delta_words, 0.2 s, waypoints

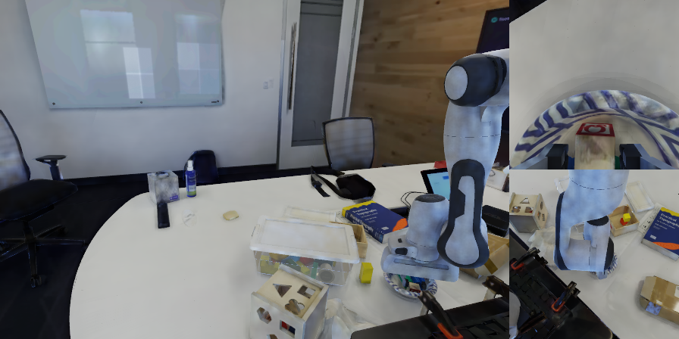R 501 619 696, 5 100 -5, -96 6 27, 38. Camera 660, 1 35 94, 100 -2 0

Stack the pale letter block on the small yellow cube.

R left 1 down 11 away 5 tipaway 1 open 3
